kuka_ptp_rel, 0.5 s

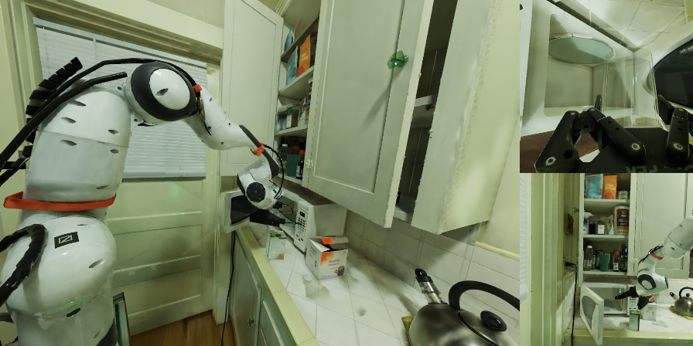R joints 9 11 -5 -123 126 153 -140, 685 86 212, 79 42 -45, -48 88 0, 76. Camera 59 -418 496, 71 69 -13, 70 -71 7

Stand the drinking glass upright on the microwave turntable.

PTP_REL {A1 2.84, A2 4.99, A3 1.73, A4 7.03, A5 0.92, A6 3.27, A7 0.59}
GRIP(35.6)
